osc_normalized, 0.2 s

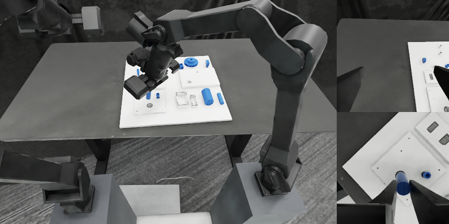R 300 61 102, 21 28 -94, 72 -69 -4, 13. L 357 245 276, 75 -1 -66, -1 -100 0, 86. Camera -171 32 533, 65 -4 -76, -8 -100 -1

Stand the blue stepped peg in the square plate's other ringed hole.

[0.002, -0.004, -0.058, 0.000, 0.000, 0.000, 0.85, 0.000, 0.000, 0.000, 0.000, 0.000, 0.000, -1.00]
